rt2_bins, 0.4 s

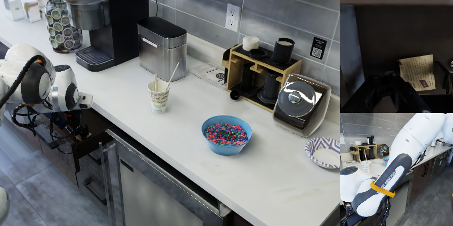R 648 293 -135, 9 -3 -100, 27 96 0, 52. Camera -214 -676 884, 69 42 -59, 52 -85 0

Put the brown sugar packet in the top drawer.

0 128 128 128 127 128 128 51
